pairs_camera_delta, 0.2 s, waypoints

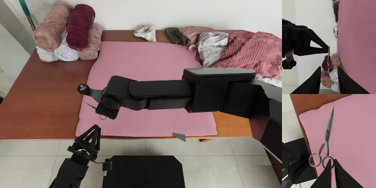R -127 56 478, -36 38 85, 27 -83 49, 6. L -160 127 450, 34 -81 47, 0 50 86, 30. Base. Camera 567, 1 -51 -86

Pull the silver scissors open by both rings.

R: position x=+0 y=+0 z=+0 rotation rx=+0.0 ry=-0.1 rz=+0.1 grip=-6 | L: position x=+0 y=+0 z=+0 grip=-1 | base forward=+8 left=+5 turn_left=+0.4
